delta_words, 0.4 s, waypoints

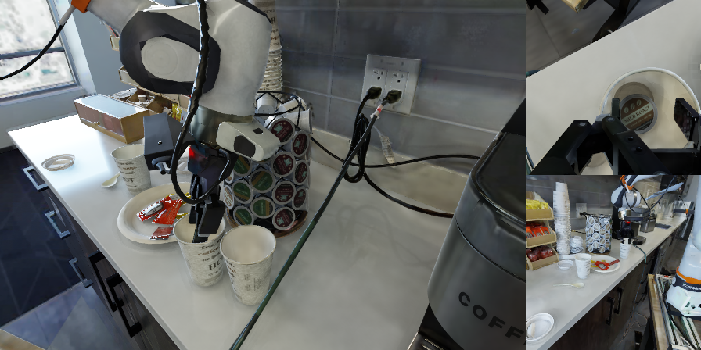R -120 345 399, -29 95 -9, -31 0 95, 55. Camera 456, -1 52 86, 100 3 0

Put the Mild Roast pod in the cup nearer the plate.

R left 3 up 2 away 4 tipaway 0 open 9
